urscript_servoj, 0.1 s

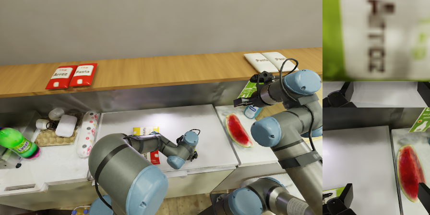R joints -72 -54 -112 -76 82 15, 375 -362 440, 50 1 -87, 0 -100 -1, 88. L joints -131 -107 -124 -39 90 -50, 272 -102 16, 0 0 -100, 15 -99 0, 88. Camera -97 59 973, 66 -2 -75, -4 -100 0
servoj([-1.2613, -0.9349, -1.9513, -1.3187, 1.4302, 0.2677]) # right
rq_move(0) # right
servoj([-2.2788, -1.8732, -2.1645, -0.6761, 1.5776, -0.8755]) # left
rq_move(0) # left

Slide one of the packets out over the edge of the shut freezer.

servoj([-2.2687, -1.8723, -2.1649, -0.6758, 1.5776, -0.8065]) # left
